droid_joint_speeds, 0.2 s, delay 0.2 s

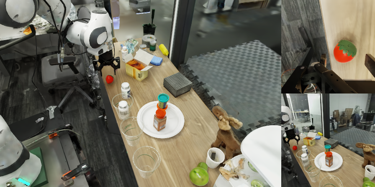R joints 27 24 5 -118 -4 141 143, 495 318 59, -1 0 -100, 95 -32 -1, 65. Camera 251 -506 742, 34 62 -70, 88 -48 0

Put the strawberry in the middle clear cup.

[0.00, 0.00, 0.00, 0.00, 0.00, -0.01, 0.00, 0.16]
